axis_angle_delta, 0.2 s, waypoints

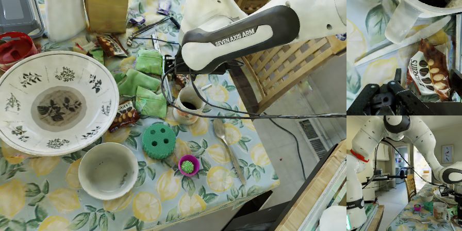R 632 -26 31, 0 0 -100, 63 78 -1, 66. Camera 379 432 720, 22 -43 -88, -69 -70 17

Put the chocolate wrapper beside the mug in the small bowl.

position: 0.0 0.0 -0.8; rotation: 0.88 0.04 0.48 0.2
